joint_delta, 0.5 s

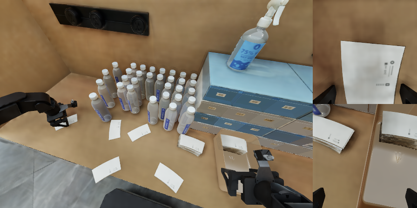R joints -27 61 13 -129 -62 -28 88, 489 -314 146, 56 14 -82, 25 -97 0, 94. L joints 92 -68 -113 67 82 -40 -64, 534 515 12, 1 0 -100, -65 -76 -1, 74. Torso joints 120. Base. Camera 363 -52 571, 61 15 -78, 27 -96 3

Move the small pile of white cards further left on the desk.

R500500500500500500500501 L498500500499502499499479 B500500500
